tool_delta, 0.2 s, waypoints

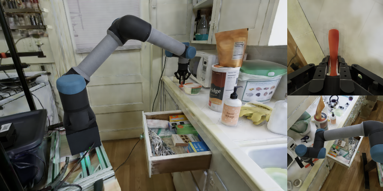R 299 334 1099, 0 100 0, 95 0 -32, 17. Camera 384, -1 37 93, 100 4 0

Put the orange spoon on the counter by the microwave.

R529515514501500501483
